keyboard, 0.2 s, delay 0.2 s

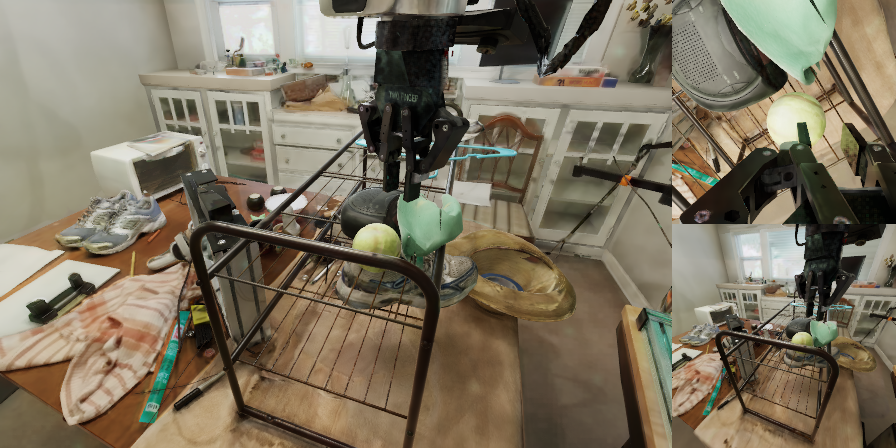R 76 164 356, 1 100 -1, 60 -2 -80, 31. Camera 602, 0 52 85, 100 1 0

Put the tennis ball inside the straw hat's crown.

> d1
